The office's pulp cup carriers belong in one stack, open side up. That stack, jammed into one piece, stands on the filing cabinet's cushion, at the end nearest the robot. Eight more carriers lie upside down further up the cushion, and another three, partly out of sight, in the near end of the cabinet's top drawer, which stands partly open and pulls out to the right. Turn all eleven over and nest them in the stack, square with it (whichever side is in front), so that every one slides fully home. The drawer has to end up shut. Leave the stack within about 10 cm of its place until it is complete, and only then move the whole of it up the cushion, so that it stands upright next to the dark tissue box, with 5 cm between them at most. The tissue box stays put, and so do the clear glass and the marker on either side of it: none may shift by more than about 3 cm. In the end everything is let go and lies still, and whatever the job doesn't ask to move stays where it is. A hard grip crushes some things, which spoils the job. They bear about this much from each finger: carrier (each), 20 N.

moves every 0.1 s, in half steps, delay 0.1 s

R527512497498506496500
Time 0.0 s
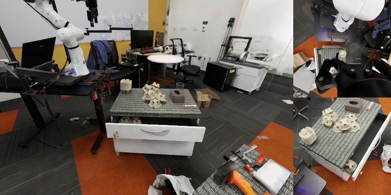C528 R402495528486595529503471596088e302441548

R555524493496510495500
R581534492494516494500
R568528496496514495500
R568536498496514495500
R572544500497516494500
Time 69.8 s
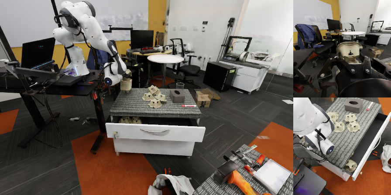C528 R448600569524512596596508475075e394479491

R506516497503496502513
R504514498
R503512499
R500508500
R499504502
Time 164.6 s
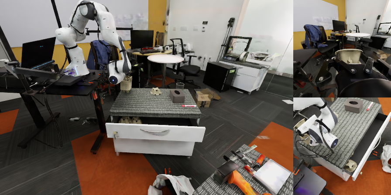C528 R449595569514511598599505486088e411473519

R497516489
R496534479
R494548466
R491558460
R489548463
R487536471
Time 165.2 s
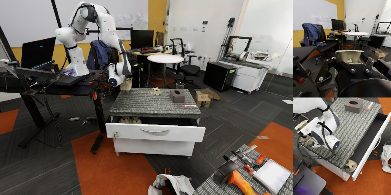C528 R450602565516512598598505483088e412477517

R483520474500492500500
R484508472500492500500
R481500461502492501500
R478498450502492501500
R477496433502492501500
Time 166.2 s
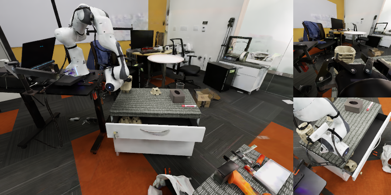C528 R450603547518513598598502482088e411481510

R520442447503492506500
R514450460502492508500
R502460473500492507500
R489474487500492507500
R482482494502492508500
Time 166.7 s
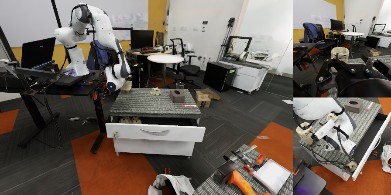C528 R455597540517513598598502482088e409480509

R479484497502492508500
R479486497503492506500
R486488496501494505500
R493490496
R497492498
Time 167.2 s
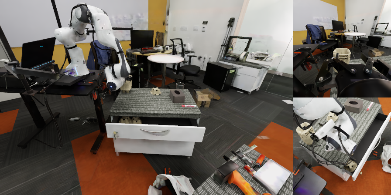C528 R453596540514512598599505485088e409479509

R500496500
hold
hold
hold
hold
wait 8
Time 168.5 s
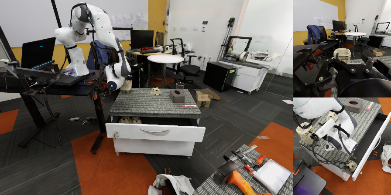C528 R453595540513512598599506486088e409478509

R498502499493494452500
R498502499486490406500
R498502499484486374500
R500502500486488397500
R501502498484488389500
R502502497482486373500
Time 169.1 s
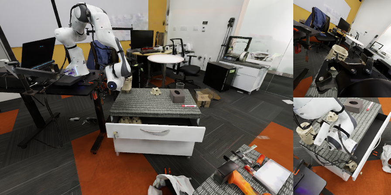C528 R453595540512512599586448495088e408478508

R502502497481484354500
R528504503472482386500
R553506508462484419500
R575508514453484447500
R587506521447484460500
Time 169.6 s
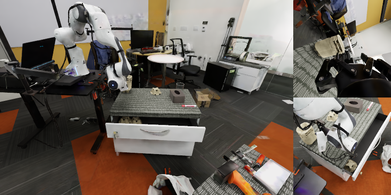C528 R457598541512521597538409515088e407476508

R590510525446484466500
R588514524447486469500
R585520522448488470500
R582522518448490470500
R581524515451490469500
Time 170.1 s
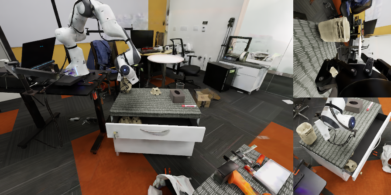C528 R473602545507551586518415549088e409469520

R581524515451490469500
R584526515451490469500
R586528516451492469500
R588528517451490469500
R590528516453490470500
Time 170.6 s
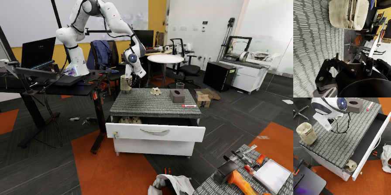C528 R487608548511575566500434575088e411466532

R591530514453490470500
R591534514453490470500
R591542512452490472500
R591550512452488472500
R568542507467492478500
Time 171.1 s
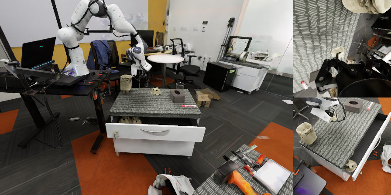C528 R502613552521589540486462591088e414468543

R562544504467492481500
R560542496469492482500
R561538494469492482500
R547532495478494487500
R542530495479494488500
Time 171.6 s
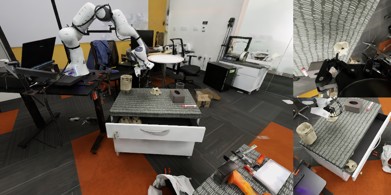C528 R510618555528593525479480596088e418474551

R537530492481494489500
R536528491481494489500
R533526491483494490500
R530526492483494490500
R530524492483494490500
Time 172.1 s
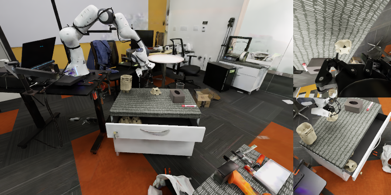C528 R514622555532593517476490597088e420479555

R527524493484494491500
R525522494486494492500
R521518492490496494500
R518514490491496495500
R516510489493498496500
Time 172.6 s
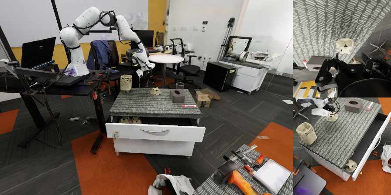C528 R516624556534593513474496597088e421482557

R513508489495498497500
R512508491495498497500
R511508493
R510508494
R506508497
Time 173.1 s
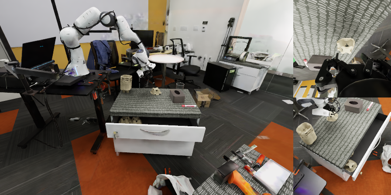C528 R517624554535593511474498597088e421483558

R504504498
hold
hold
hold
hold
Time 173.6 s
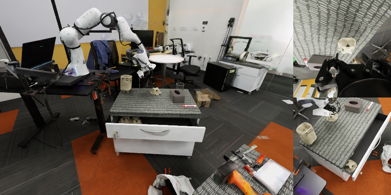C528 R518625554536593511473499596088e422485558

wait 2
R499518502
R499538502
R502558504499500497500
R509570505
R510554506
R517550503502504497500
R521540503502504497500
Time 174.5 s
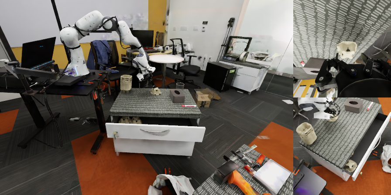C528 R517635555535593509472501596088e424492558

R523538504503504495500
R520528505502504497500
R519528504
R517524503
R517522503
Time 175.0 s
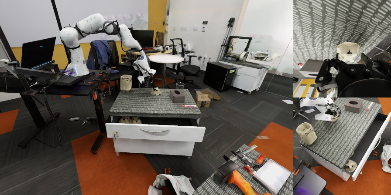C528 R520640555536593509473502596088e425498558

R512518503
R512520503502504497500
R512520503
R510518503
R510514503
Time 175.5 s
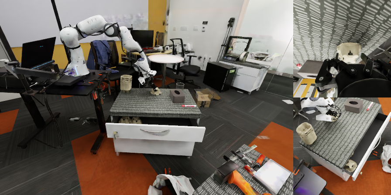C528 R521642555537592508473503596088e425501558

R509512505
R507508504
R505506503
R505506503
R504504505
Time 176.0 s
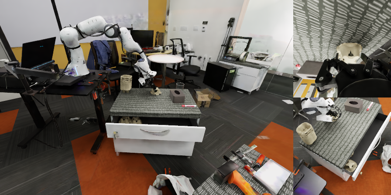C528 R522643555538592508473503596088e425503558

R504504505
R503504502
hold
hold
hold
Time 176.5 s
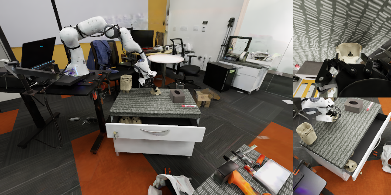C528 R522644556538592509474502596088e426504558

hold
hold
hold
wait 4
R497500501499500502483
R497500501499500502483
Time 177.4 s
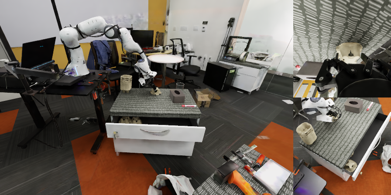C528 R522644555538592509474501597085e426504558

R500496500499500502486
R502492501499500502495
R500486500
R497478501
R495464501
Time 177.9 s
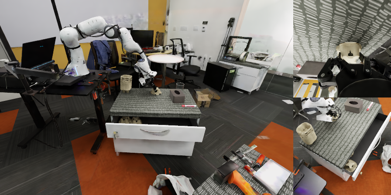C528 R523643555539592508475502597072e425503558

R493452500
R488442500
R484436500
R478424501
R476414502
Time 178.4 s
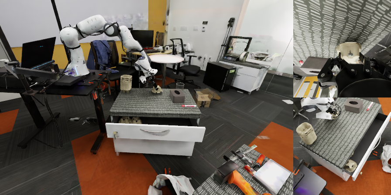C528 R525636555540591507475503597072e425499559

R473432503520542509500
R470452503539584513500
R468474502553618517500
R471486502560634517500
R476488505563642516500
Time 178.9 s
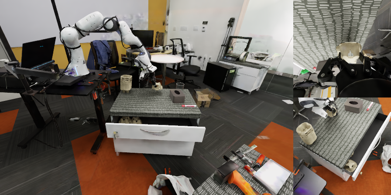C528 R524629555539592507525482595072e423492563

R481488505564644517500
R465466507560604521500
R448442509556566526500
R431420511556538526500
R419400511556524526500
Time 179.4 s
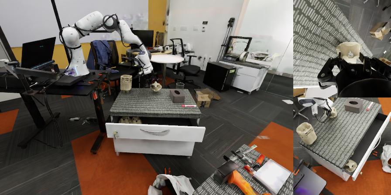C528 R521626556534593515577464553072e421487566

R409390516559518526500
R403388522559514526500
R399392526557512525500
R398396528557512525500
R419422524541508517500
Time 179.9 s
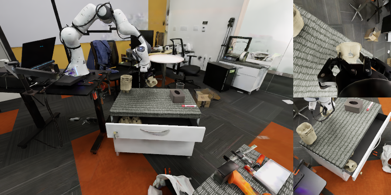C528 R508611558522587543587462532072e416472557

R443444518526504511500
R464464518513502505500
R474474520510500503500
R479478520508500502500
R483478518506500501500
